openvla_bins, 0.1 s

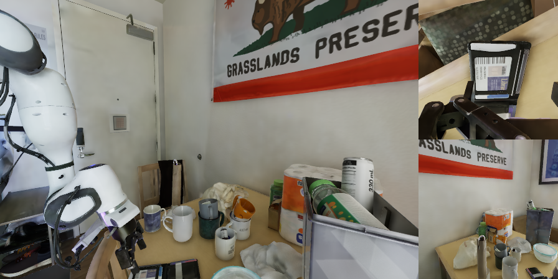R -226 397 555, 32 93 19, -14 -15 98, 87. Camera 517, 1 -99 -12

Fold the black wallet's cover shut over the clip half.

128 128 128 129 128 128 255
